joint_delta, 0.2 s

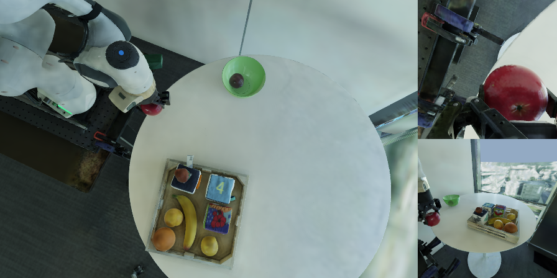R joints 6 -21 5 -171 4 150 74, 310 54 75, 0 0 -100, 92 40 0, 73. Camera 610 -154 977, -8 19 -98, 92 40 0

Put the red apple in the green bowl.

R526524504570492455466460
